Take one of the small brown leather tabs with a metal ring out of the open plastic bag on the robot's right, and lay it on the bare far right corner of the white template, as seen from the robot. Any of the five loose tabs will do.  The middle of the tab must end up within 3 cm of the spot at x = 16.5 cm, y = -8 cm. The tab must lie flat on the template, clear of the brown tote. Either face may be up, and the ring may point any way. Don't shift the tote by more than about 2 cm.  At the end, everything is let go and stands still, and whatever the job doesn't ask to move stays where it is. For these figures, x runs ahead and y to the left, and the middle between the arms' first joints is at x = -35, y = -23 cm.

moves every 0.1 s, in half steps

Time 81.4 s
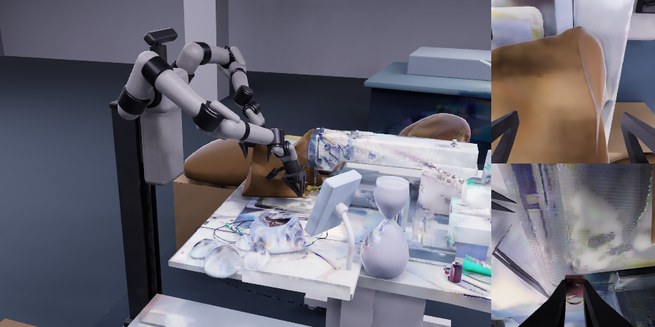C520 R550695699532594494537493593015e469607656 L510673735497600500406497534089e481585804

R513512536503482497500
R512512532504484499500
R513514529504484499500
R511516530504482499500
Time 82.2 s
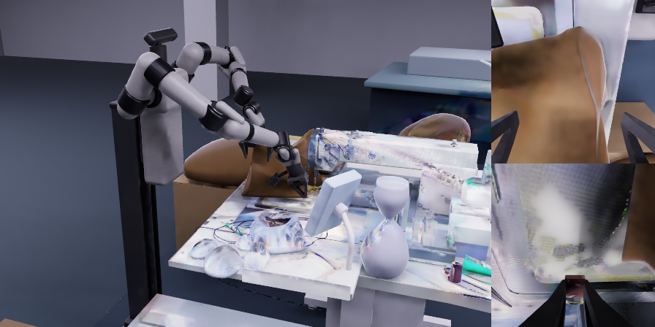C520 R555700707536593501518492598015e472610666 L510673735497600500406497534089e481585804

R498528511
R496524512
R497522510
R496518508
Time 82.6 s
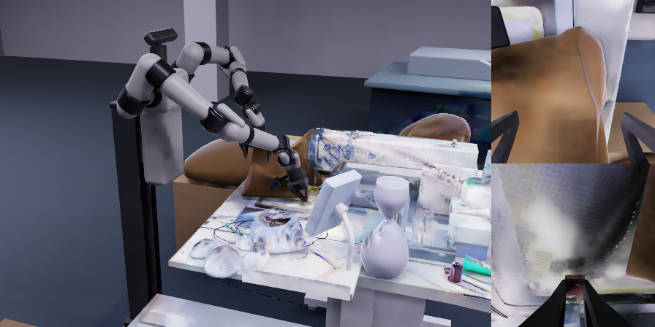C520 R555705707536593501519491598015e473612669 L510673735497600500406497534089e481585804

R495514508
R496508508503498501516
R498506505503498501516
R498504505503498501510
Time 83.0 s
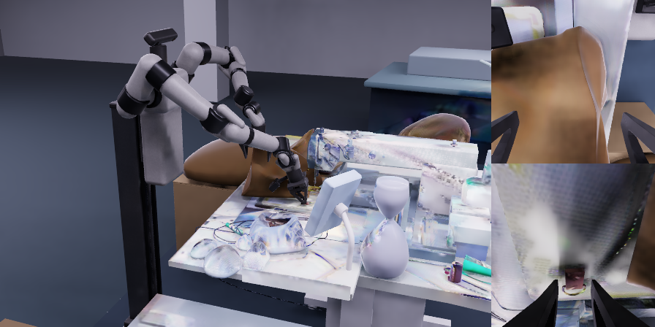C520 R555706708536593501518492598028e473613670 L510673735497600500406497534089e481585804

R496504506
R496504506
R496504506
R497490503
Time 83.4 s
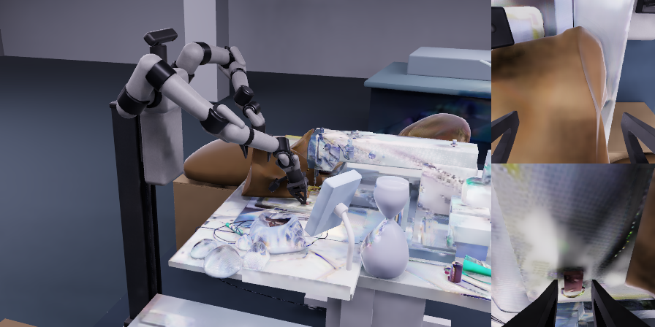C520 R554706708536593502518491598028e473613669 L510673735497600500406497534089e481585804

R496478501
R495476498
R498472490497500499508
R493474486496500500508
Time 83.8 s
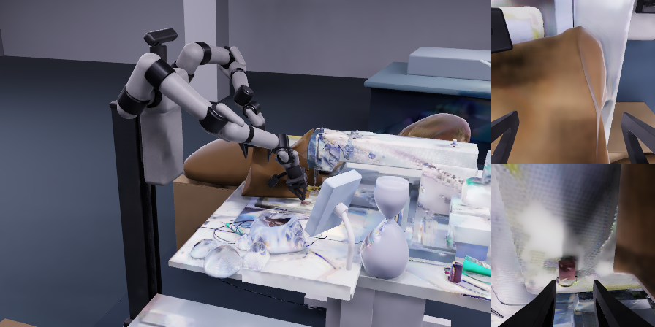C520 R553702709535594505517489598033e472611666 L510673735497600500406497534089e481585804

R490472485
R494470483
R494470485
R494476485
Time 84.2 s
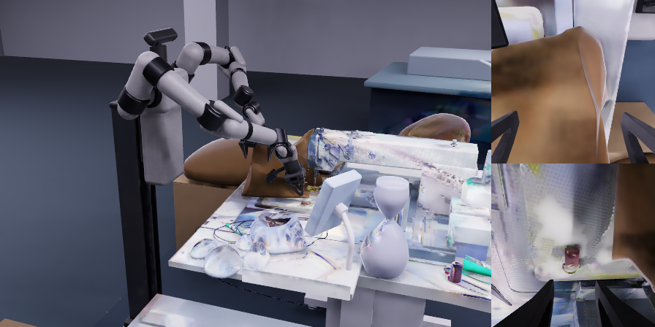C520 R551696708535594504517489598035e471608661 L510673735497600500406497534089e481585804

R493476486497502499510
R490474485498502501510
R489472483498502501505
R489474481
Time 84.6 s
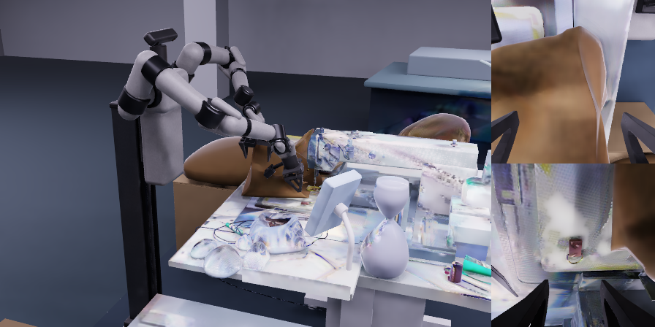C520 R549691707534594505517489598044e470605656 L510673735497600500406497534089e481585804

R489474481
R490478485
R496486489
R497496492
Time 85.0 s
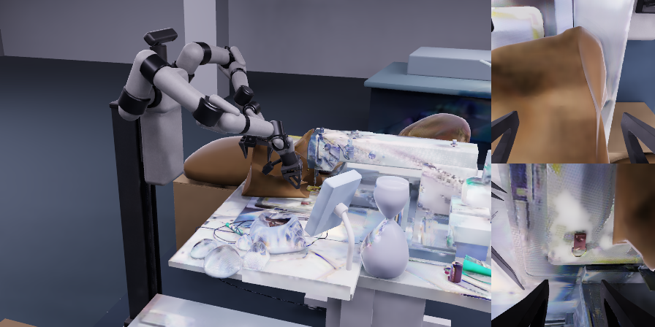C520 R548688705535594504517489598044e468602653 L510673735497600500406497534089e481585804

R498500494
R498500494
hold
hold
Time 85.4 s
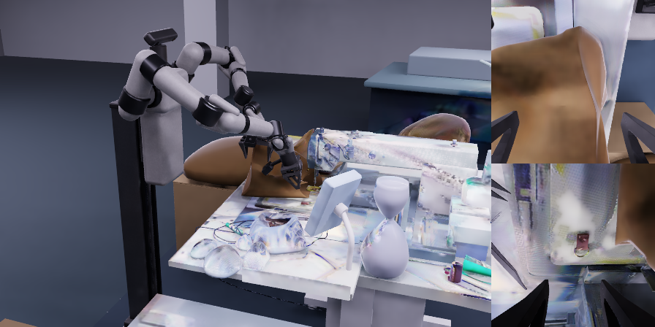C520 R548688704535594503518490598044e468602653 L510673735497600500406497534089e481585804

hold
hold
hold
hold
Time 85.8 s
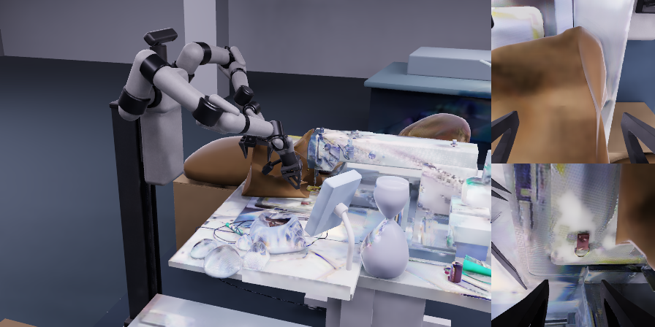C520 R548688704535594503518490598044e468602653 L510673735497600500406497534089e481585804

hold
hold
hold
hold
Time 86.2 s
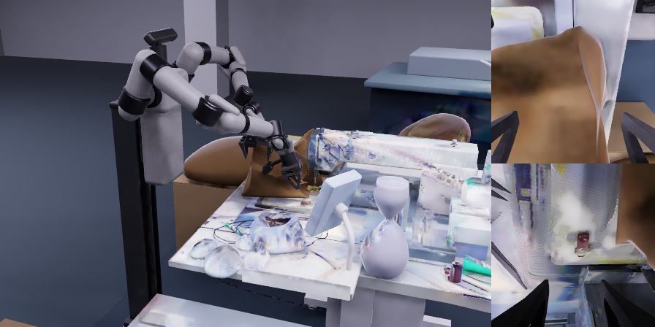C520 R548688704535594503518490598044e468602653 L510673735497600500406497534089e481585804

hold
hold
hold
hold
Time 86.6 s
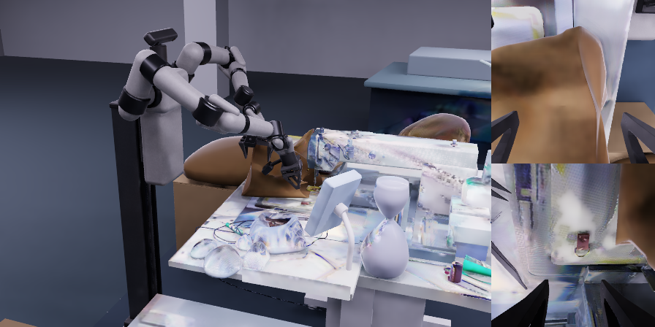C520 R548688704535594503518490598044e468602653 L510673735497600500406497534089e481585804

done
